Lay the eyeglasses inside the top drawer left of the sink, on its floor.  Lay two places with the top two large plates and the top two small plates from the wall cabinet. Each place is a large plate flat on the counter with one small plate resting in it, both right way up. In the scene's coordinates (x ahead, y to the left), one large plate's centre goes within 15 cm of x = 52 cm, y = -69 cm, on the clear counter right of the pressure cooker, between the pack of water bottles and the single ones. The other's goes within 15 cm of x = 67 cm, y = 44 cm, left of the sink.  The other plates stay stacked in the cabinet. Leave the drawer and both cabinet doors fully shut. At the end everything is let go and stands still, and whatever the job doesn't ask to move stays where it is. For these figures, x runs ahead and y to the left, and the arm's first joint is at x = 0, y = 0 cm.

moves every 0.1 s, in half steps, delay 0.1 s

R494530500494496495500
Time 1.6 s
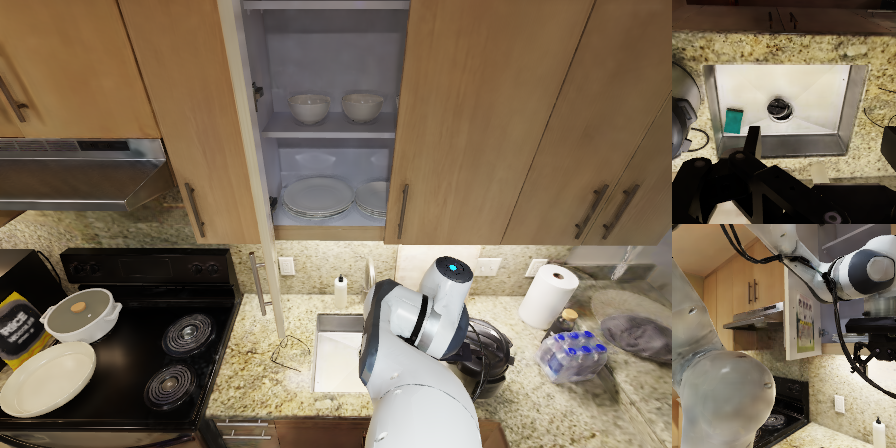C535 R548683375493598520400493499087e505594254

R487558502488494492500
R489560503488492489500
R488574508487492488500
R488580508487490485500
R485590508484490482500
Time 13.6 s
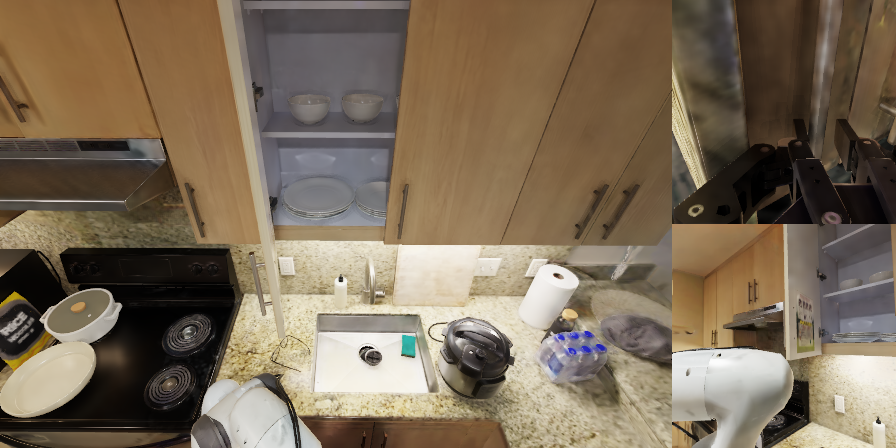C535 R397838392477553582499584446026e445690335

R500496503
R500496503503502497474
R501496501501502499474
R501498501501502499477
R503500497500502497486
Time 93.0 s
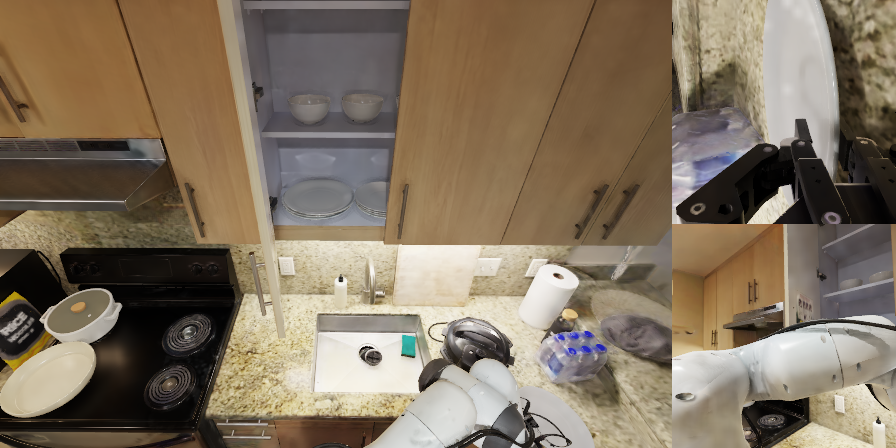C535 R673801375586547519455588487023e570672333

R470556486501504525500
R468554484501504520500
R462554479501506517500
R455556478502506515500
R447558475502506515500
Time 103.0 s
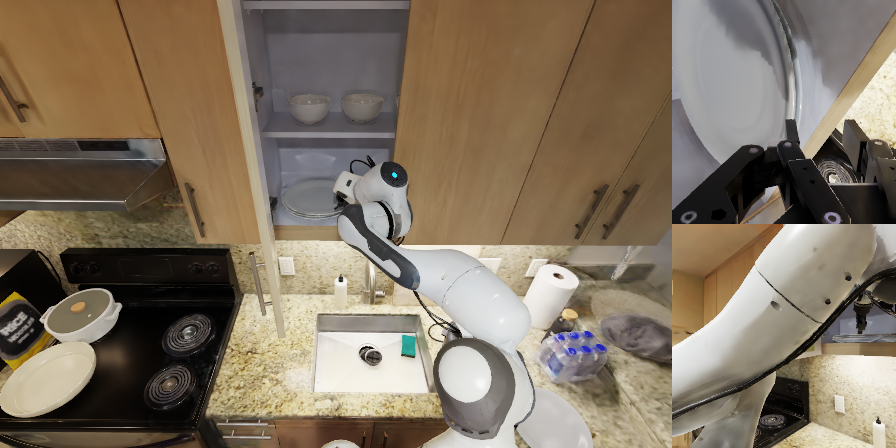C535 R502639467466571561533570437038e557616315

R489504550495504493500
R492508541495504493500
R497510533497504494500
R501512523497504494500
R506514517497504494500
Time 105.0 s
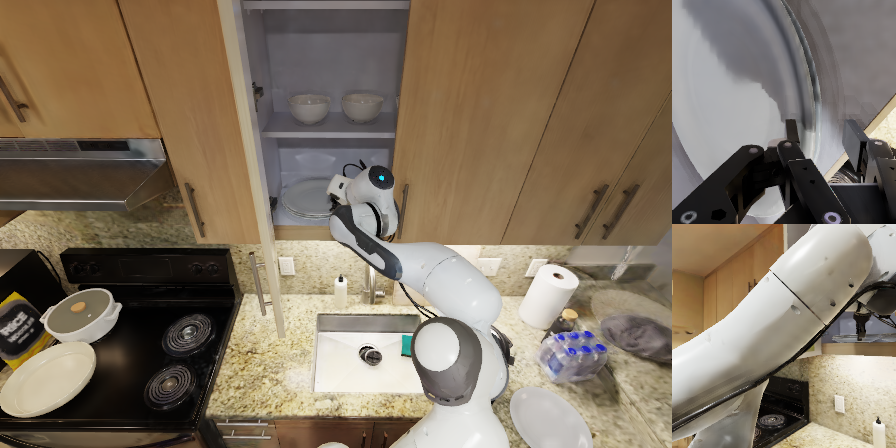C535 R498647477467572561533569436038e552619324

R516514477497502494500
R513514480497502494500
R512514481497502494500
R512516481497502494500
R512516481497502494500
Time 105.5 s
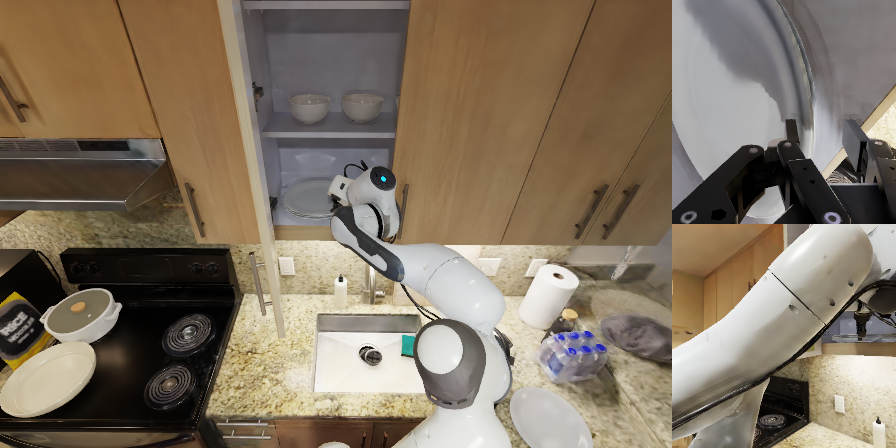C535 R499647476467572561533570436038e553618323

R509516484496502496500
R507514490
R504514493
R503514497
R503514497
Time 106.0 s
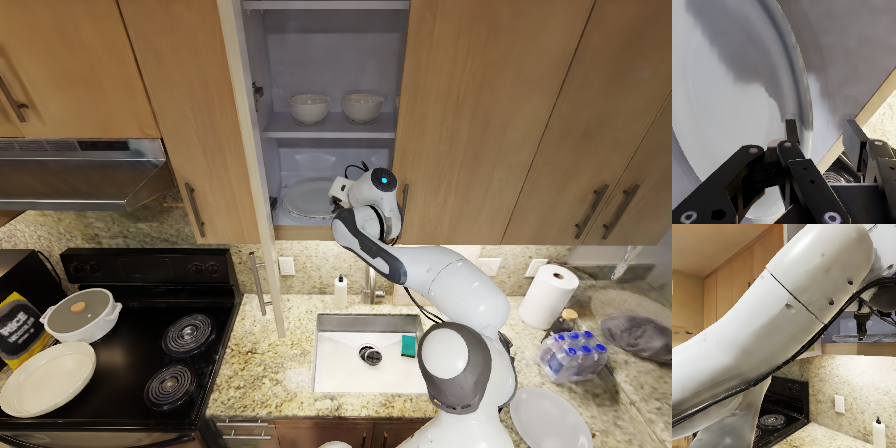C535 R500647474468572561534569436038e554618321

R503514497
R503514497
R503514497
R503514497
R503514497
R503514497
R503514497
R503514497
R501502499
R500490500
R504484496507502504500
R505476491517502511500
R507468493530502517500
R504460496539502522500
R496460502536500522500
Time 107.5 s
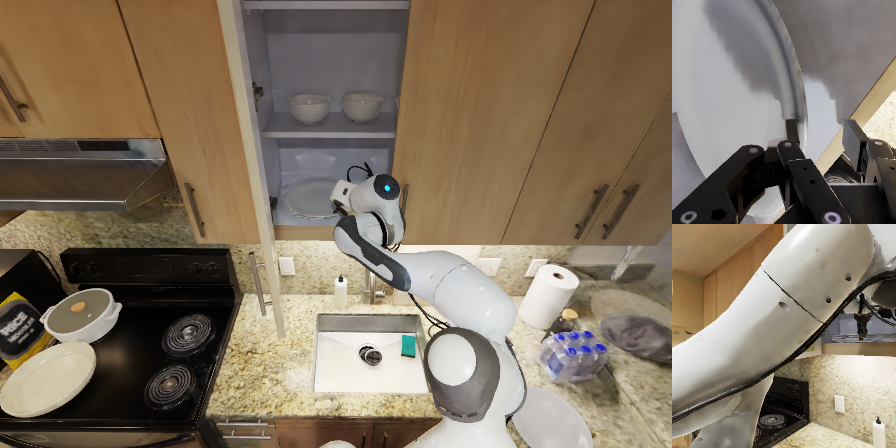C535 R502646472467565568531576443038e556618318

R486460506532498521500
R482462511522496517500
R482462516516498515500
R483462525512498511500
R483462530510500509500
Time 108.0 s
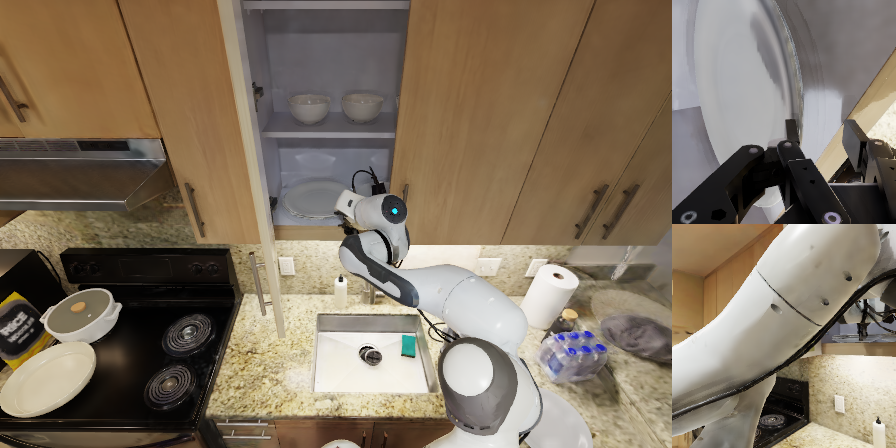C535 R501646471463557574527582450038e560619314

R478462542510500509500
R474462552510500509500
R480462555510500509500
R484460553510502509500
R489458550510502509500
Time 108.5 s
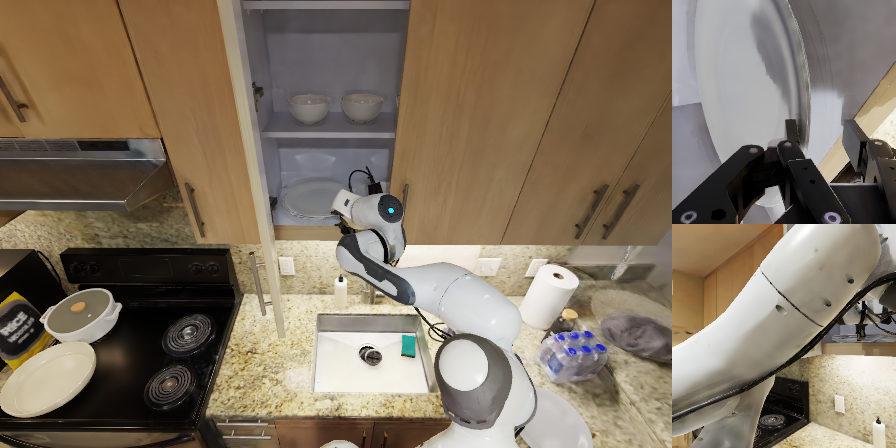C535 R498646473462556573527583450038e559620316

R493458546510502509500
R495456541509502508500
R495452538509502508500
R495448538509502508500
R494448536513500509493
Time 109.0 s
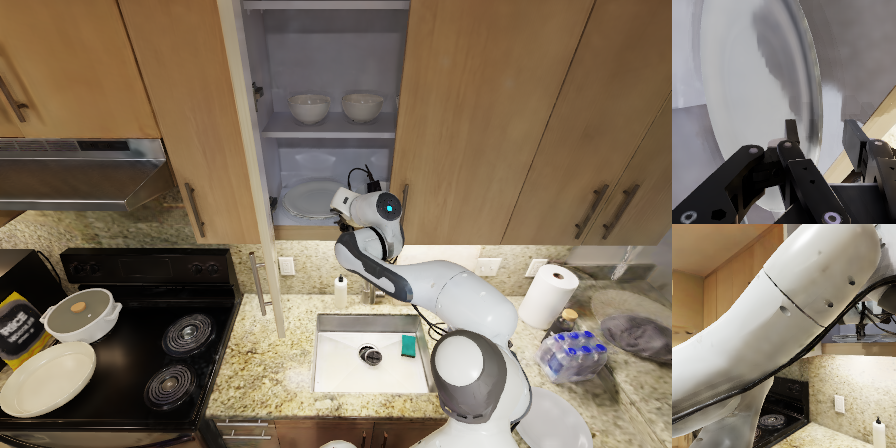C535 R498645475462556574526583451038e558620318

R494446533515500511493
R494448530518500513488
R494450530518500513493
R496452529519500515489
R494456527519500515494
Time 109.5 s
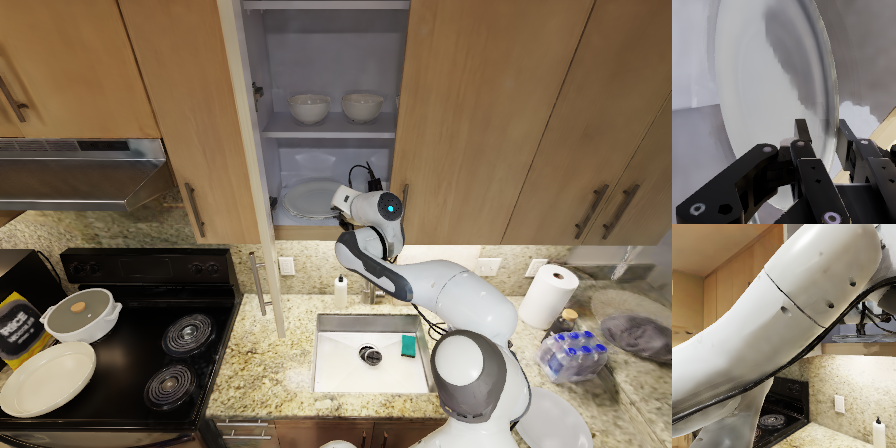C535 R498642476462552576525585454023e558620318

R494460524516500512500
R493458523515500511500
R493458523513500509500
R493456523513500509500
R493456523513502509500
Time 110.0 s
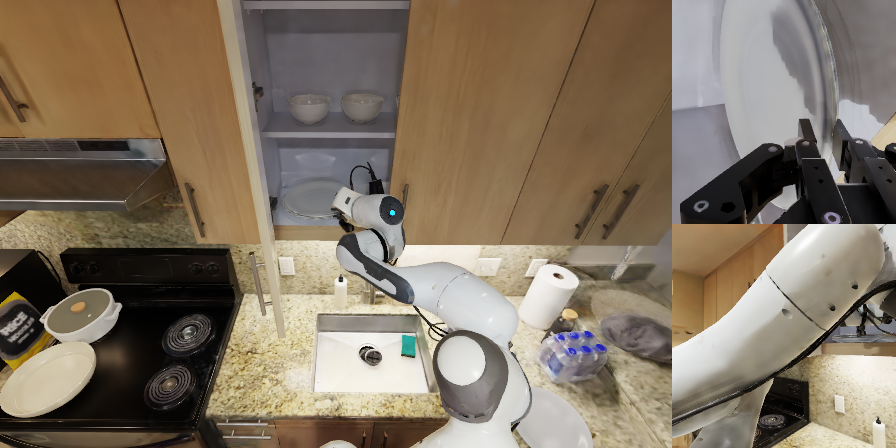C535 R498642477460549578524587457018e559622319

R494462522510500509500
R495474520506500505500
R499484516
R500490511
R502494507
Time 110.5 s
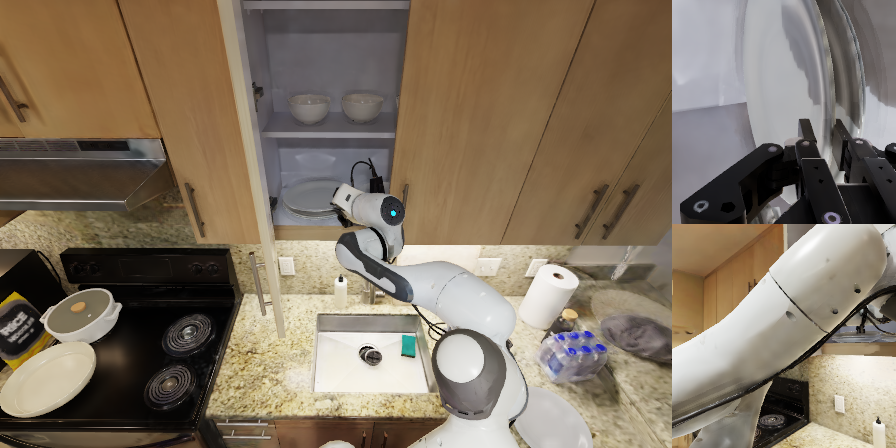C535 R497638479459544580520590460018e559622320

R500494503
hold
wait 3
R493504510503500500500
R488506522507500501500
R482508535509500502500
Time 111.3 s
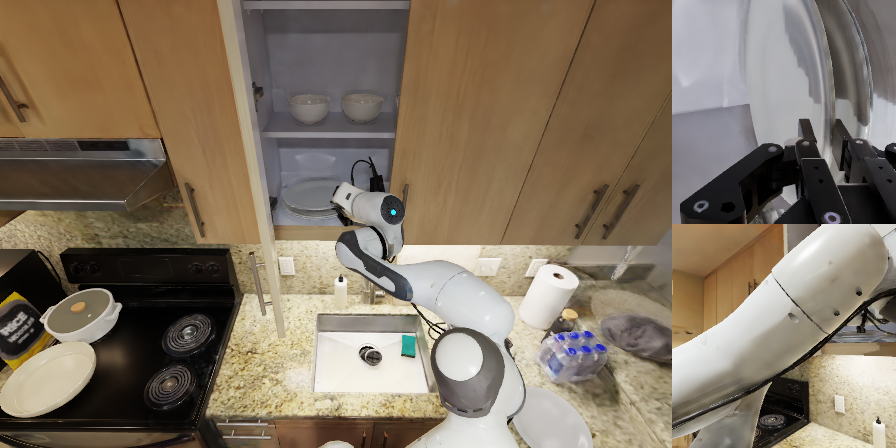C535 R497637480459543580520590462018e558623322

R479508541509500505500
R480508539507500507500
R485504535507502507500
R494500524506502505500
R501498517506502505500
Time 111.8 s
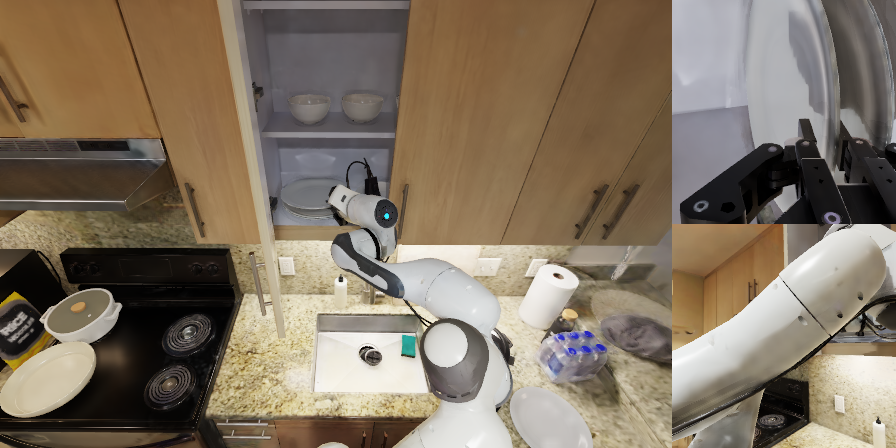C535 R493640485458540581519592465018e556625327

R503492511504502504482
R505490510504502504482
R503490508504502504485
R503490508503502506493
R502490507502502504493
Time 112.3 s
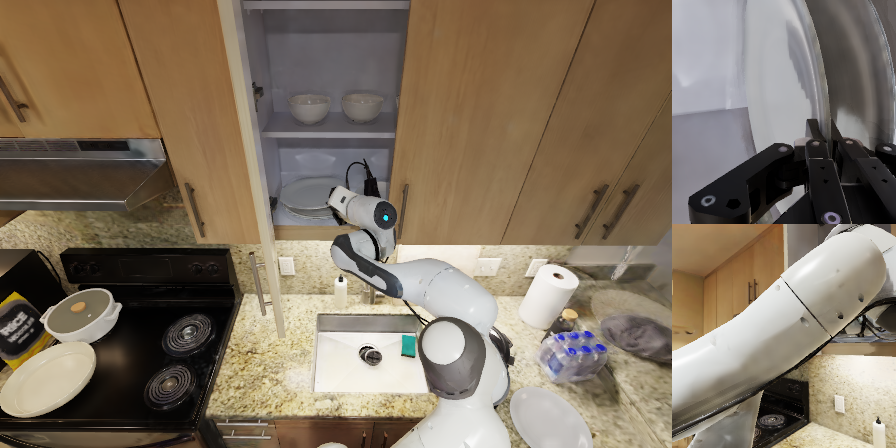C535 R493640486458539582519592466006e556625327

R502490507502502504493
R502490507
R502490507
R502490507
R502490507
R508476486504504504493
R513462465506506505493
R517452437503510503493
R520444410500514500493
R518446389496516496493
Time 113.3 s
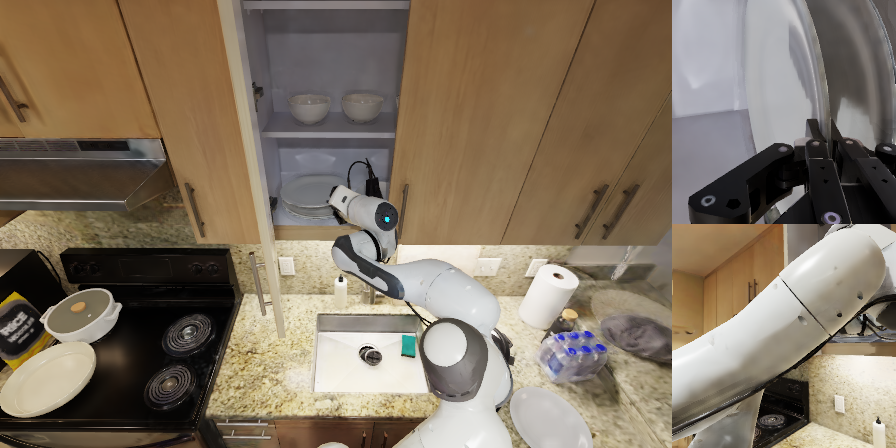C535 R494637484458537583516593467006e556624325

R509464405495514493493
R506480402493516493493
R506490399491518492493
R511490391490520493493
R512496410491516495493
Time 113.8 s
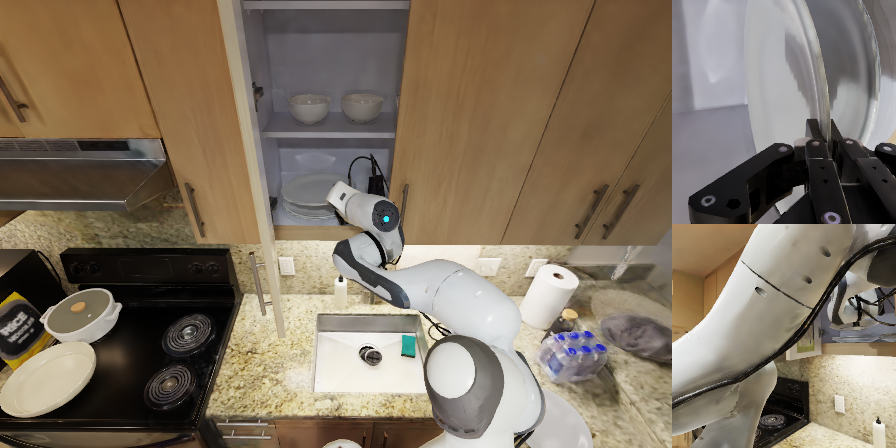C535 R496627467466540585515592463006e553610307

R517506410490520493493
R517514407488520495493
R521512397488524495493
R519516417490520496493
R523524415490522496493
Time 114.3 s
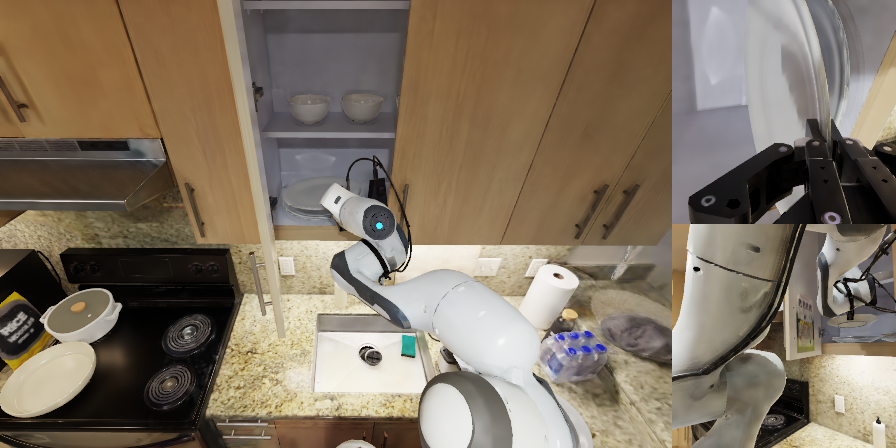C535 R498623452476543587513590459006e548602290

R529530412489524498493
R532530399490526499493
R529528418492520500493
R532530415493522502493
R536534408493524502493
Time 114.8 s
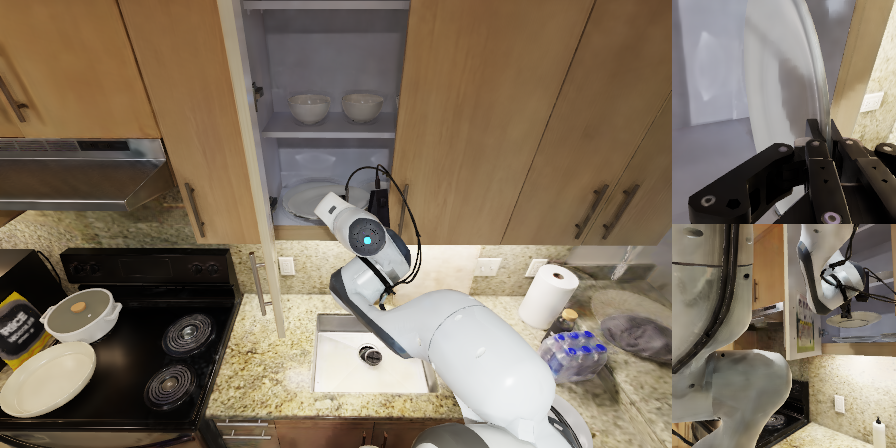C535 R501624440487545588508589456006e542599275

R542536395494528503493
R536532411494522503493
R541534408496524504493
R545538406496526504493
R551544397497530503493
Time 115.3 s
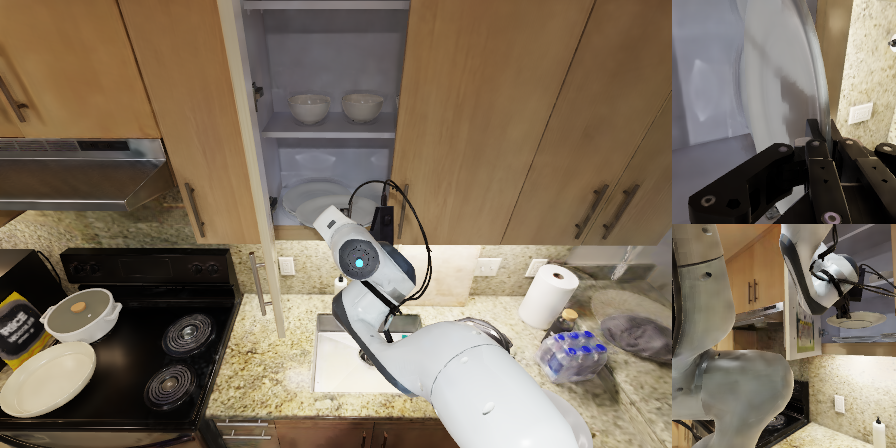C535 R506626427497546589499589454006e539600261

R544540413497526503493
R549544412497526503493
R556546410499530504493
R561550404499534504493
R553544418500528503493
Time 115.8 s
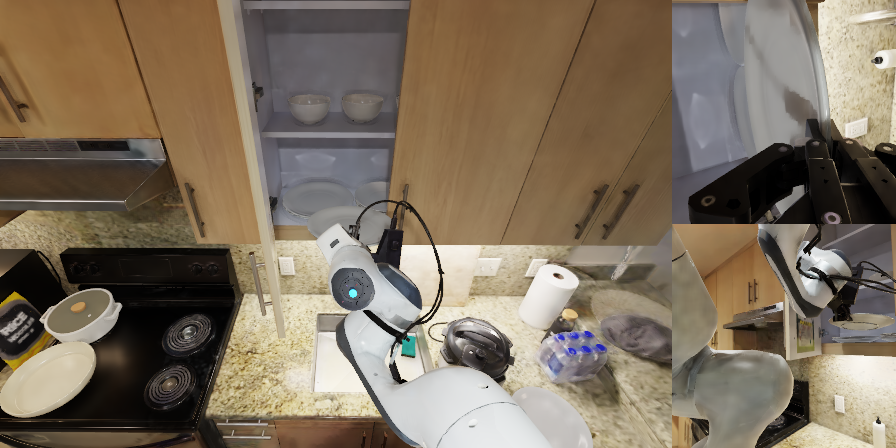C535 R512631414508545589489589456006e537604248

R556546418500530503493
R557548420500530503493
R557548422500532503493
R556546427500530503493
R546538441500524500493
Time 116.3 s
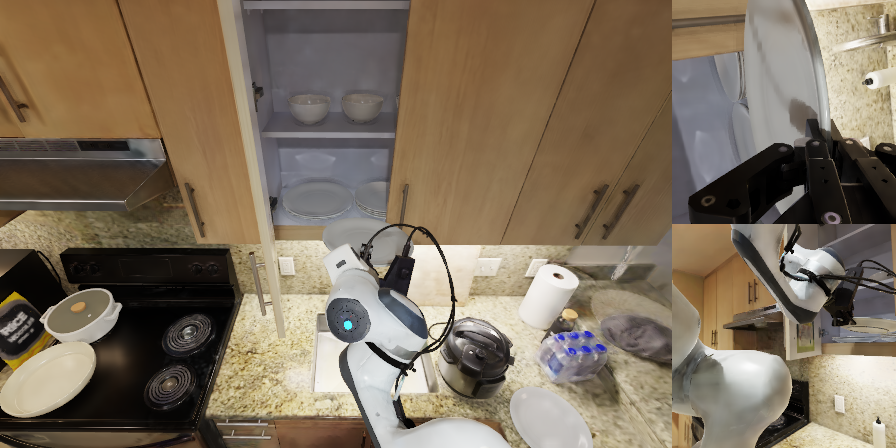C535 R519636405518544588480589459006e533609237

R542534449499522499493
R538530456499520499493
R535528459499518499493
R535528462500518497493
R534526463498516496493
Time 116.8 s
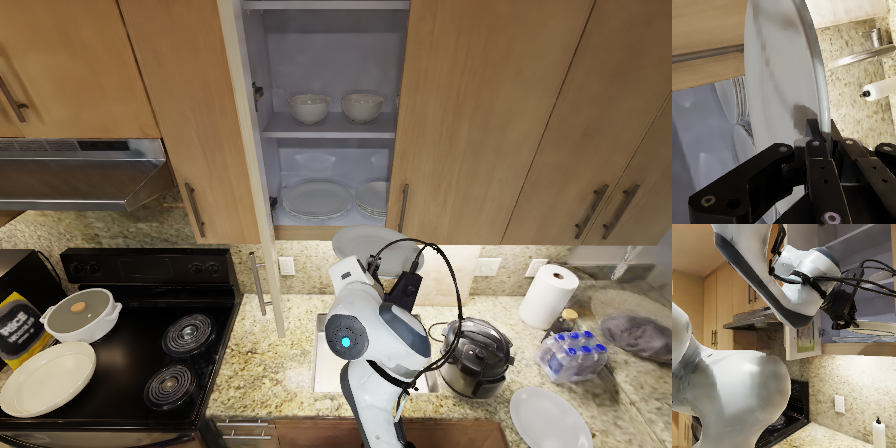C535 R523639399523544587474589461006e531613231

R532526465498516496493e482524467
R532526465498516496493
R531524466498516496493
R527522471498514496493
R524520473498512496493
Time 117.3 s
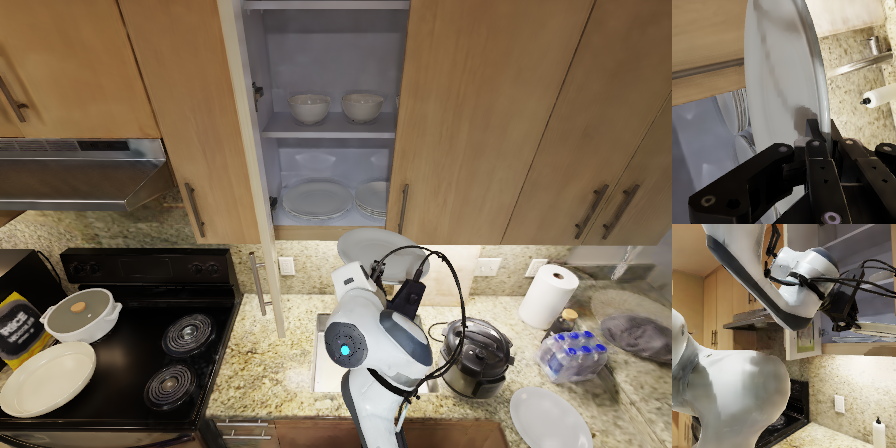C535 R526641396526544586472589463006e531615228

R522520476497512494493
R520518478497510494493
R520518481497510494493
R519518479497510494493
R516514482498508496493
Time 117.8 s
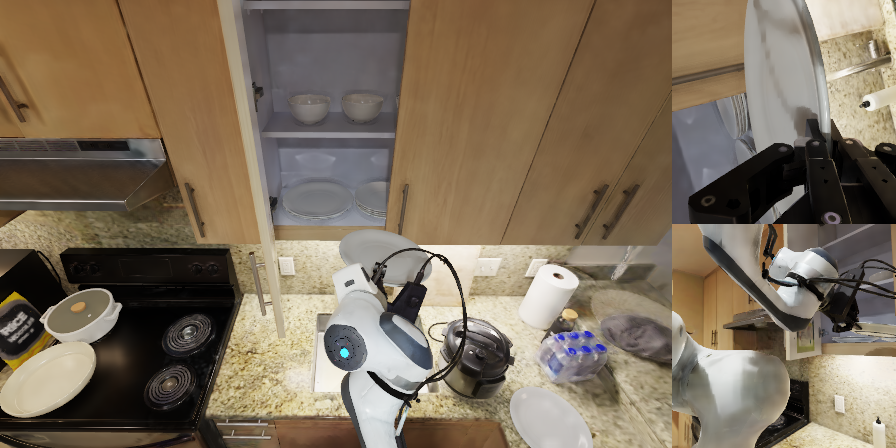C535 R527642395529544585472589463006e530616227

R512510487498506496493
R507504493
hold
hold
R497498503
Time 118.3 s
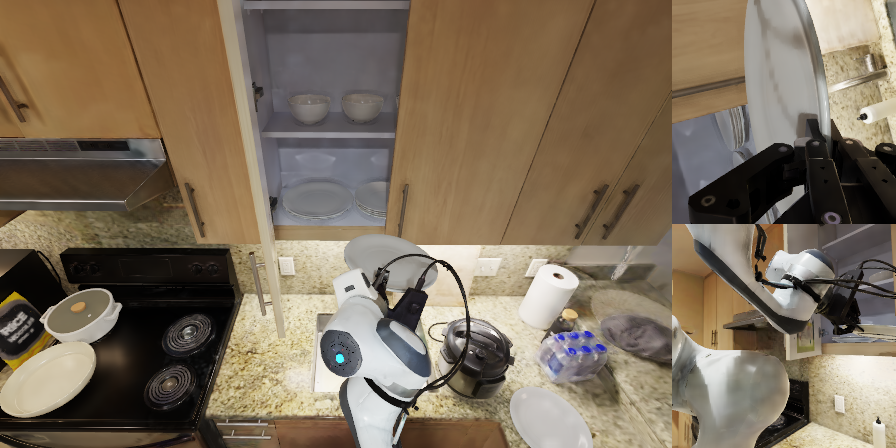C535 R529643393532544584472589464006e528617226

R497498503
R497498503
R497500503
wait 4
R497504506e503494506
R493518510496500502493e505486515
R491538516493502502493e507474528
R486564525489506503493e509460546
R480590531486508503493e510444566
R475614536482508502493e508432586
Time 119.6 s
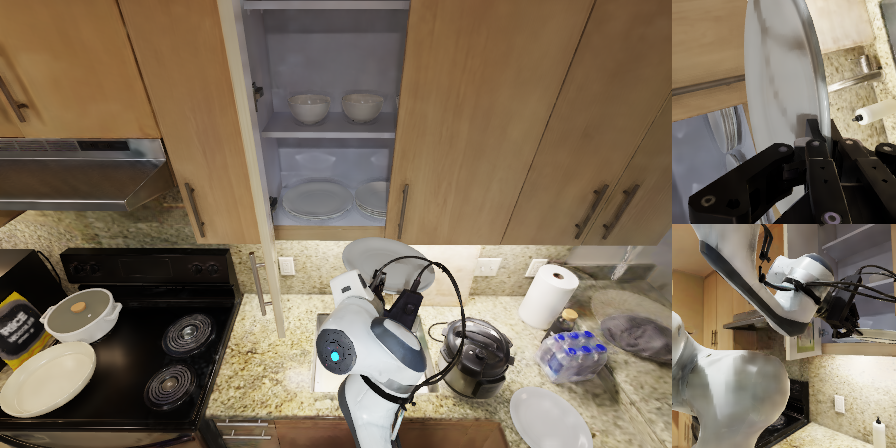C535 R527648395533546582471588462006e528614229

R471632538480510501493e503424603
R472646537480512498493e498418620
R473656535481512497493e490418635
R474662531481512494493e481420648
R479664526484512491493e469426658
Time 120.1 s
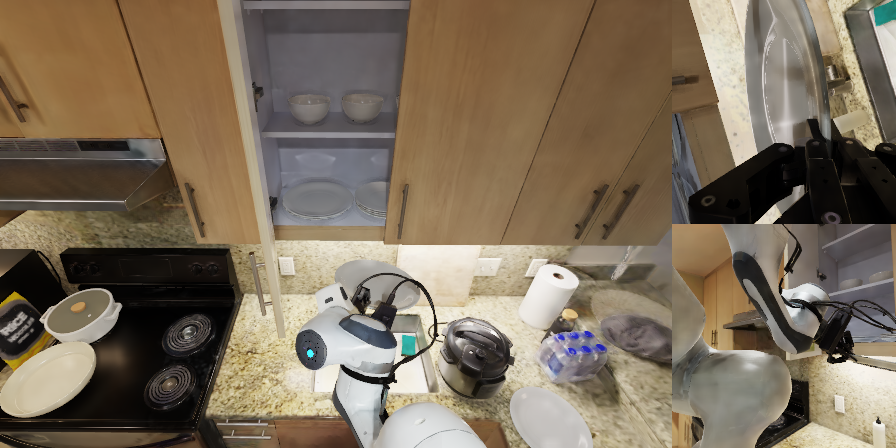C535 R520672400538554575470584455006e529602246

R480664522487512488493e456434666
R482658519491510486493e442444670
R487652518495506485493e428454673
R491646513499504483493e415468669
R496638510502502483493e407480664
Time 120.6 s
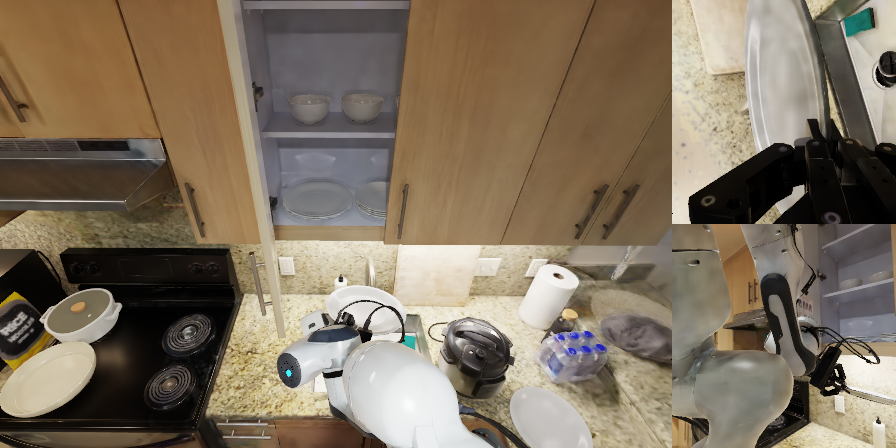C535 R512700401543555571473583451006e521592272

R499632507502500483493e401494656
R502622504505496483493e396506643
R504612501506494484493e395516629
R508600500507494487493e397524615
R511590497507494490493e405528598
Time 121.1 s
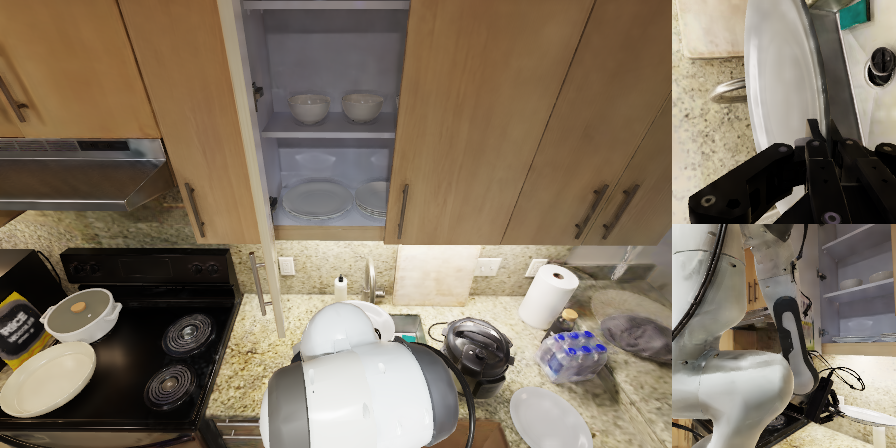C535 R506723401542551576482586453006e505590296

R517578494505494491493e416530583
R522562493507496490493e426530565
R529546494507498490493e441526549
R537528496505502491493e460518534
R541514497504506493493e478512521
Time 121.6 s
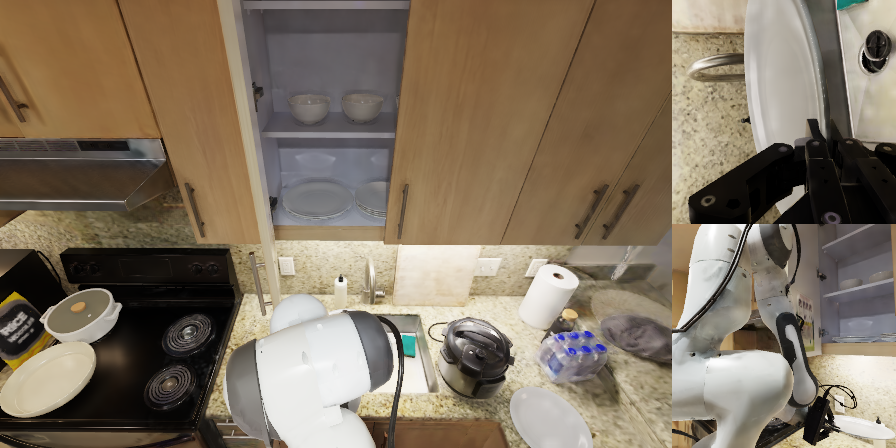C535 R501736400536548580486587453006e491595309

R542504495504506493493
R545496495504508493493
R546496494504508493493
R548494492502508491493
R542498490501508493493
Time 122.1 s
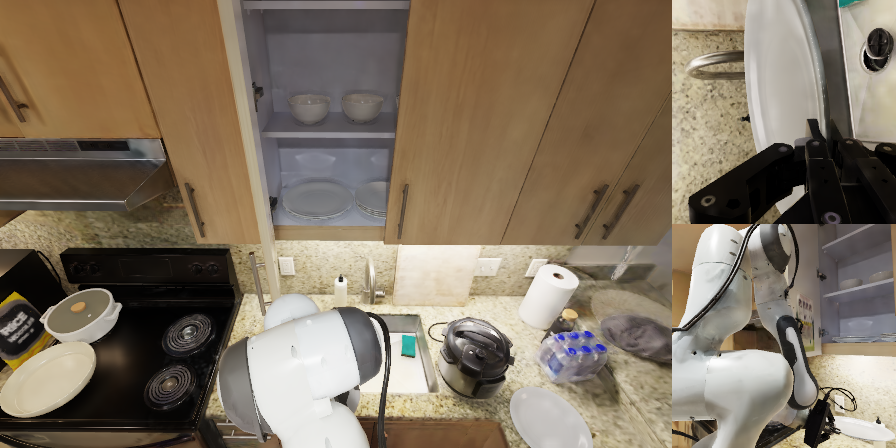C535 R502737401536547580487588454006e488596311

R528500487500504494493
R514500488
R502498491
R498498496
R499496499
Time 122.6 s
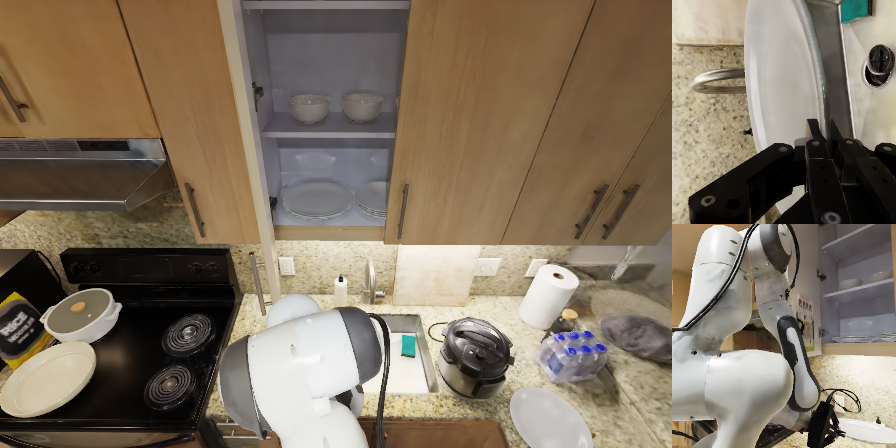C535 R507737400539546580488589455006e488596312

R500496500
R500496500
hold
hold
hold
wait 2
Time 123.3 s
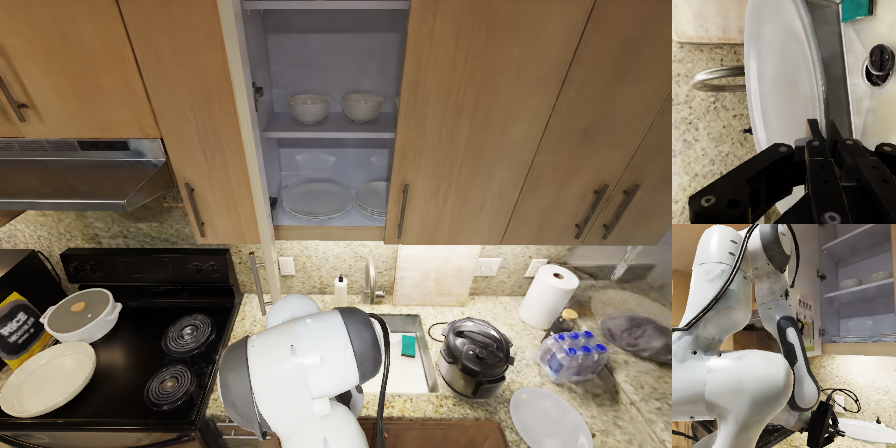C535 R506737400539546580489589455006e489596311

hold
hold
hold
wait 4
R479516505
R455530510500498503493
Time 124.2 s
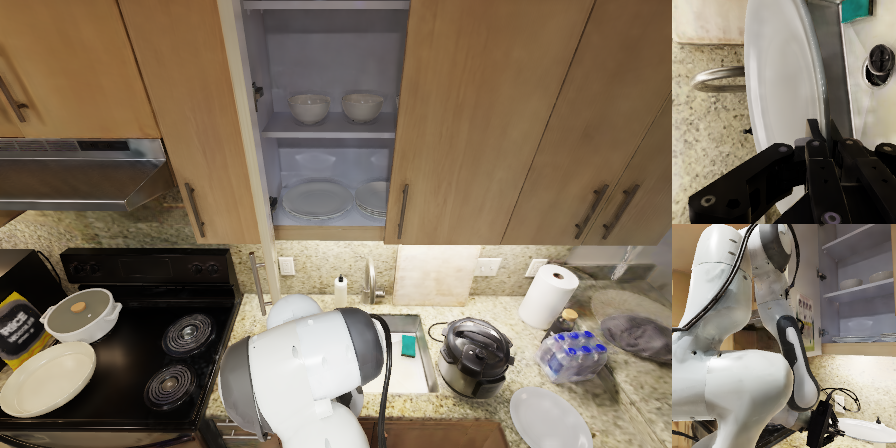C535 R507737400540546580489589455006e488596311

R430546517
R411560527500492503493
R402574530500490503493
R422568526500492503493
R425572523502494504493
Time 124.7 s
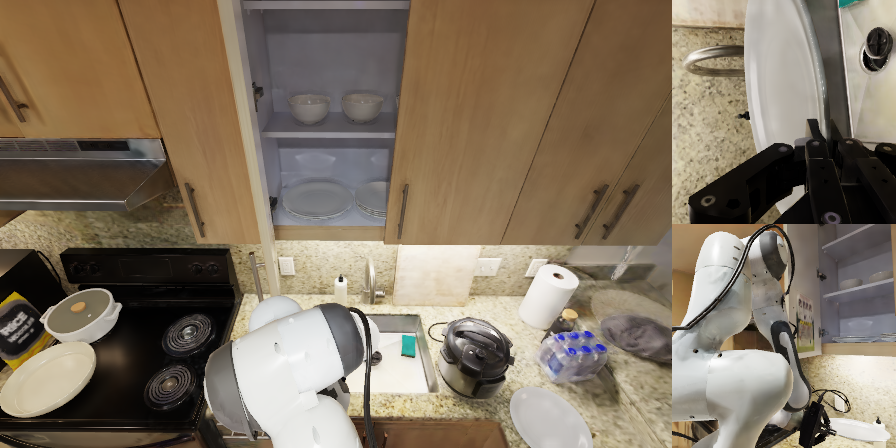C535 R496741401537546581489588455006e482599314

R425576523502496504493
R416580523503496506493
R429570519502496504493
R426574519502496504493
R424576517503496506493
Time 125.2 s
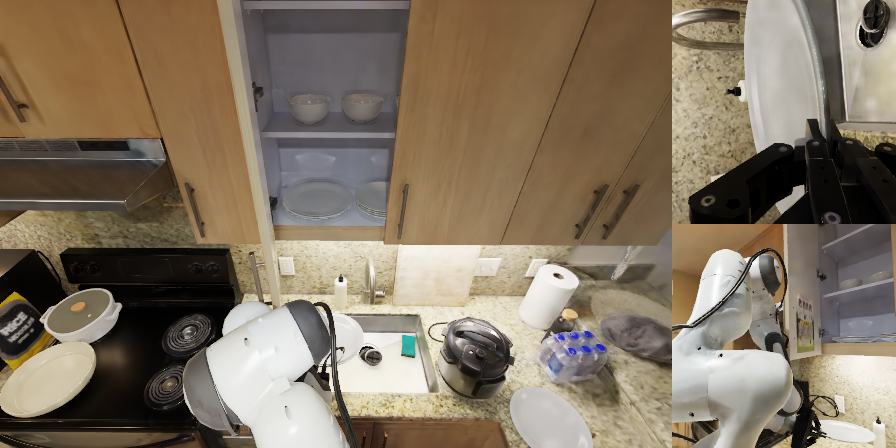C535 R483750405534546582491589455006e470607320

R416580518503496506493
R430572514503496506493
R428576513503496506493
R427580512503496506493
R418584512503496506493
